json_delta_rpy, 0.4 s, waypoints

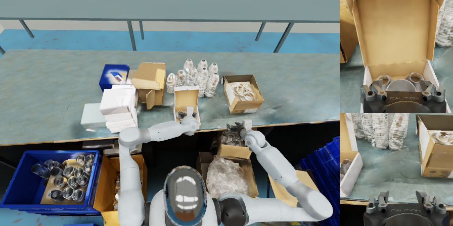R 537 -386 140, 74 6 -67, 9 -100 1, 60. L 675 -104 95, 75 -6 -66, -9 -100 -2, 81. Camera -90 46 1227, 56 -2 -83, -5 -100 -1

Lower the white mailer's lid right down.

{"right": {"position": {"x": -0.2, "y": -0.3, "z": -0.1}, "rotation": {"roll": 0.1, "pitch": 0.0, "yaw": 0.1}, "grip": 0.58}, "left": {"position": {"x": 5.8, "y": 6.8, "z": 38.4}, "rotation": {"roll": 9.1, "pitch": -5.7, "yaw": -11.5}, "grip": 0.68}}
